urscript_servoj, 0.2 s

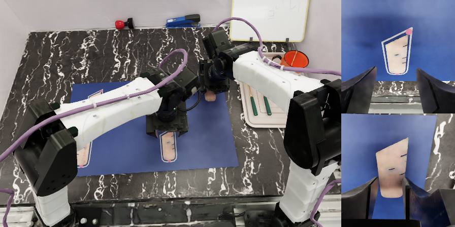R joints 24 117 90 -39 6 19, 420 -125 52, 42 7 -91, 8 -100 -4, 38. L joints -47 115 92 -60 -7 -52, 253 18 64, 16 0 -99, 8 -100 1, 60. Camera 2 -1 702, 44 2 -90, 2 -100 -1
servoj([0.4190, 2.0463, 1.5742, -0.6793, 0.0999, 0.3294]) # right
rq_move(148) # right
servoj([-0.8258, 2.0048, 1.6046, -1.0506, -0.1218, -0.9159]) # left
rq_move(87) # left

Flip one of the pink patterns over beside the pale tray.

servoj([0.4275, 2.0981, 1.5462, -0.6836, 0.1197, 0.3392]) # right
rq_move(161) # right
servoj([-0.8338, 2.0145, 1.6103, -1.0679, -0.1390, -0.9216]) # left
